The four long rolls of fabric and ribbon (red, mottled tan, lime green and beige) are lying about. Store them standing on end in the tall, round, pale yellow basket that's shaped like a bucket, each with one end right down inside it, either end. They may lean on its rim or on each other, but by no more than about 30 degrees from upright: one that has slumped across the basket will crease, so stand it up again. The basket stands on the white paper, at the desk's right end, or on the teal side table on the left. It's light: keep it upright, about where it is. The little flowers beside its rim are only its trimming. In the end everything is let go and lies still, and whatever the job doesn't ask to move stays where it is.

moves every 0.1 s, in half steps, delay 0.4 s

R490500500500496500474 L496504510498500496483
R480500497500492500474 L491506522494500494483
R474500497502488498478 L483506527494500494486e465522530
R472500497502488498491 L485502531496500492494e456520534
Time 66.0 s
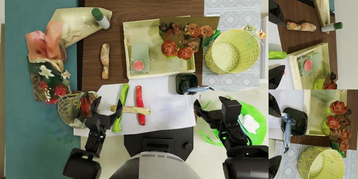C581 R556692243491581558599501514093e567641131 L441691245511556582599501486093e422622114

R474504493500490498500 L481508527496502494500
R474502495500490500500 L483508527496500494500
R478502495500490500500e534494504 L485506525494500496500
R480502497500490500500e538494508 L485504525494500496500e474520533
R488502497500490498500 L483504529494500496500e470518535
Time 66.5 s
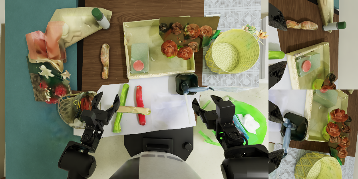C581 R551691243488581558598500521067e571640131 L439692250515559579599493486076e417626119

R484498501502490498500 L479506527494500496500
R480498501502488498500 L479504529494500496500
R480498501500488498500 L481506529494502496500
R480498501500488500500 L481504531494502496500
R480498501502490500500 L481504529494500496500
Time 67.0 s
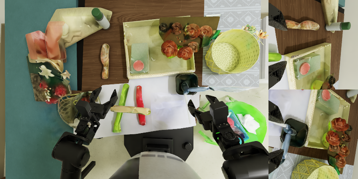C581 R546692242483581557596500530067e577639132 L436694256519562576598487486076e413631127

R488500499500494500500 L487500519
R488500499500492500500e525498515 L487502519496500498500
R484498503502490500500e531498519 L487506521492500496500
R488498503502490498500 L481502529494500498500
R482498501500490498500 L483502529494500500500
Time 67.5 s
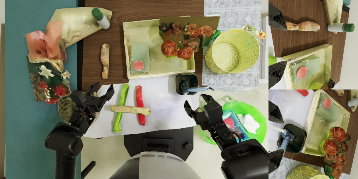C581 R541691242478580556592499538067e582639135 L433695262523566572597482486076e410637136

R478498501500488498500 L483506529492502500500
R478496501500488500500 L483504531494502498500
R480498499500490500500 L481504531494500498500
R488500501500494500500 L487502519
R486500501500492500500e523496517 L487502521496500502500
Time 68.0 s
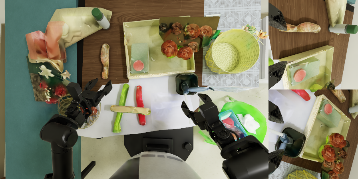C581 R537691243474580554589498546067e587639139 L430697267525570567597478487076e408640144

R482498499500490500500e529494523 L487508521492500502500
R484498503502490498500 L487506529492500502500
R482498501502490500500 L489506529492500502500
R480498501500488500500 L489506529492500502500
R480498499500488500500 L489506529494502502500
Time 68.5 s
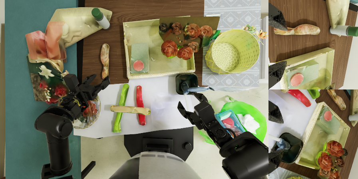C581 R532690242469580552585498553067e590639143 L427698273526573563596476487076e406643154

R480496501502490500500 L487506529494502502500e480494547
R486500499500492500500 L491504518
R486500499500492500500e521496525 L491506518494500504500
R484500499500490500500e523494529 L493512520492500506500
R482498501500490500500 L493508528492500506500
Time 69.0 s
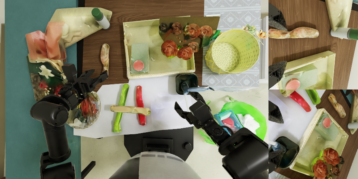C581 R528689243465579550580497560067e595639149 L424700280526577558597476488076e404644166

R478498501500490500500 L491510528492500506500e482486551
R478498499500488500500 L491508530492500506500e478482551
R480498497502488500500e523492531 L487512527490500508500
R480498499502490500500e522490533 L491510528492500506500
R490502500500494500500 L495504518
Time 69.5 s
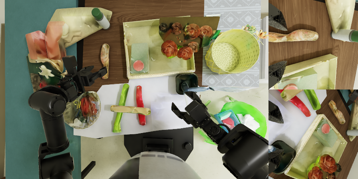C581 R523689242461579547575498567067e598638154 L423702285523581553597479490076e402644177

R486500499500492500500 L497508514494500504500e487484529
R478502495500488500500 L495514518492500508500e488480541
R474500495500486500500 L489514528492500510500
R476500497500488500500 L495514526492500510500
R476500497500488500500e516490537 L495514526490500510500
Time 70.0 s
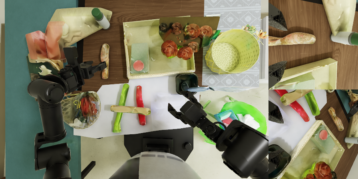C581 R518688242456579544569498572067e602637161 L421704291520586548598482491076e401641188

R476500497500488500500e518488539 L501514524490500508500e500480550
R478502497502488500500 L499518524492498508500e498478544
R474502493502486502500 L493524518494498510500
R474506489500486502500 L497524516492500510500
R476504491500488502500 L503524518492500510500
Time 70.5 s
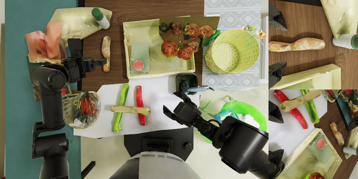C581 R512688240451578538560499580067e604637168 L419707297513590541599489492076e401638199

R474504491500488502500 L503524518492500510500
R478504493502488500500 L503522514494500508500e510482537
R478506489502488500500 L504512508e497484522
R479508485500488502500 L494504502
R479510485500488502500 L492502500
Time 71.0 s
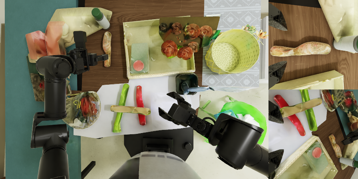C581 R505688238445577533551500586067e606635174 L418713302504594535600498494076e403634208

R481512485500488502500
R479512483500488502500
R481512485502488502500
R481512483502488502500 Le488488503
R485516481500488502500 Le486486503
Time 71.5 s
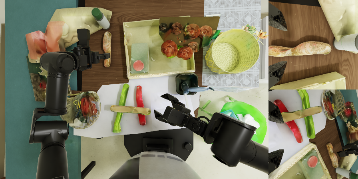C581 R498690235440575527541500591067e606635178 L419715304502594533600500494076e404632212

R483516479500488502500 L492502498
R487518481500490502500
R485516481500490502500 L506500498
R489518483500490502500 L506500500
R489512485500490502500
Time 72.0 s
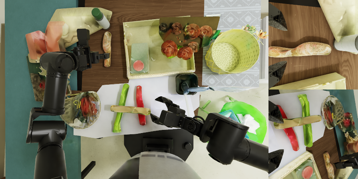C581 R493692230435573521531500595067e607634181 L418715304502594533600500494076e403630213

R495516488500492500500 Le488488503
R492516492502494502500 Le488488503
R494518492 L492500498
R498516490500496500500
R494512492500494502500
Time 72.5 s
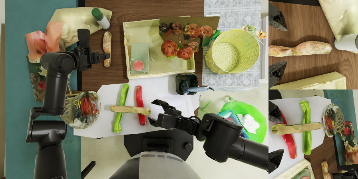C581 R489695226432572515523501597067e607633182 L419715304503594533600499494076e402630213

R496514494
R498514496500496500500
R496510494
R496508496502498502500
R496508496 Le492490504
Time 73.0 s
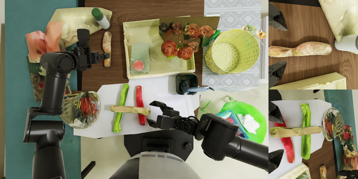C581 R487698224430570513518501598067e607633183 L418715303502595533600500494076e401629213

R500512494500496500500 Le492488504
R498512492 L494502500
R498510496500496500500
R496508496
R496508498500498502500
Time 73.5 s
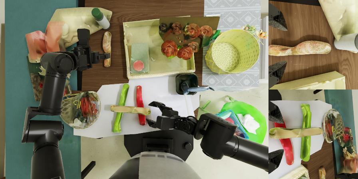C581 R486700223428569512516500599067e607633183 L419715304502594533600500494076e400628213

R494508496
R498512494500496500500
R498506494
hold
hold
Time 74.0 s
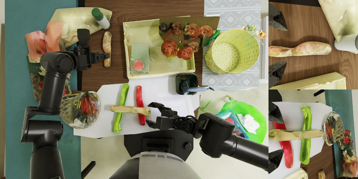C581 R485702222427568510513500599067e607634183 L419715304502594533600500494076e400628213

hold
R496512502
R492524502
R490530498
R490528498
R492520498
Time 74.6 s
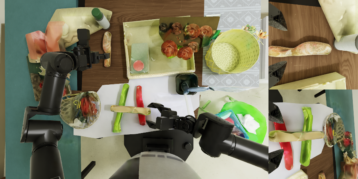C581 R485704221427568508512500599067e606634183 L418715304502594533600500494076e400628213

R492520500
R490520500
R492522500
R492520500
R494520500
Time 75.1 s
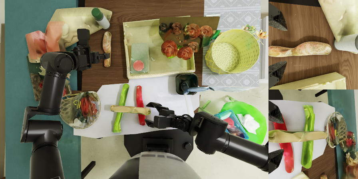C581 R482710221427568508512500599067e603637183 L418715304502594533600500494076e400628213

R492516500
R496510502
R496508502
R496510502
R494512500
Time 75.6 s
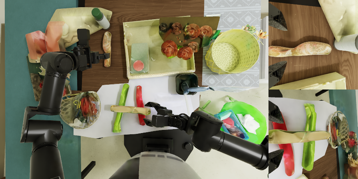C581 R480714221427568508512500599067e601638183 L418715304502594533600500494076e400628213

R496510500
R496510500
R496510502
R496510500
R496510500
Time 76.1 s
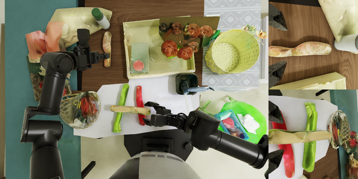C581 R479717221427568508512500599067e599640183 L418715304502594533600500494076e400628213

R496510500
R496510502
R496508502
R496508500
R496510500
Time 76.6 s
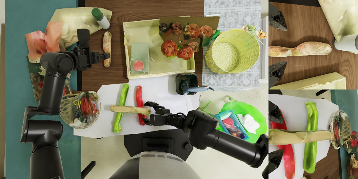C581 R478719221427568508512500599067e597641183 L418715304502594533600500494076e400628213

R496508500
R498504500500500500494
R500500500500500500494
R500500500500500500488
R500500500500500500488
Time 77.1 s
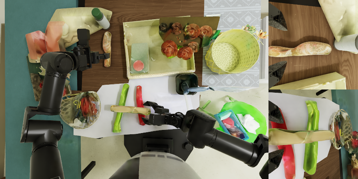C581 R477721221427568508512500599067e596642183 L418715304502594533600500494076e400628213

R500500500500500500488
R500500502500500500488
R500500500500500500488
R500500500500500500488
R500500500500500500488
